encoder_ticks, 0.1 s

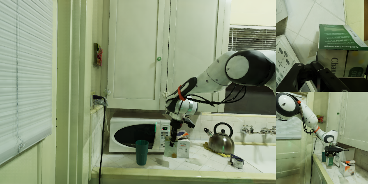R joints 7 12 -14 -116 17 133 -71, 609 -41 151, 10 15 -98, -79 61 1, 65. Camera -80 524 511, 91 -41 -4, -41 -91 4
2124,2188,1891,728,2245,3557,1245,65

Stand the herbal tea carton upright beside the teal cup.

2158,2242,1912,773,2236,3585,1338,24
